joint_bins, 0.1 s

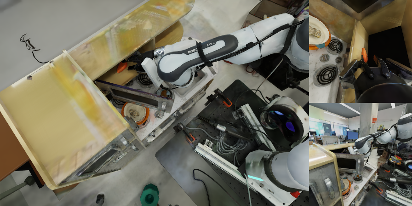R joints -49 76 61 -115 -3 196 28, 721 165 286, 62 62 -48, 51 14 85, 44. Camera 306 333 973, 25 -20 -95, -63 -78 0

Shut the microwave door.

126 128 128 126 128 128 128 127
